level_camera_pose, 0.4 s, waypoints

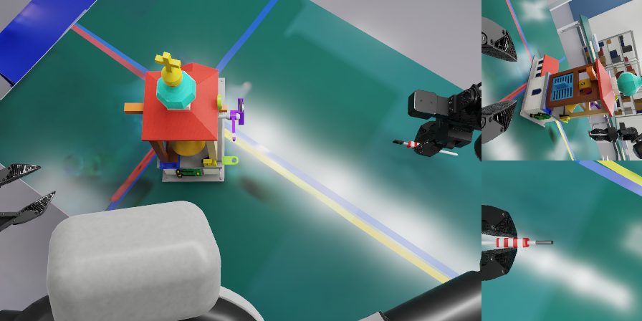R 421 1048 356, -17 98 2, 15 1 99, 14. L -400 923 236, 76 31 57, 52 23 -82, 54. Camera 1114, 0 96 29, 100 0 0
R605762339483598502515501599014 L400731309576531557552523418054

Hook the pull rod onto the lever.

R570749333441580506508499600000
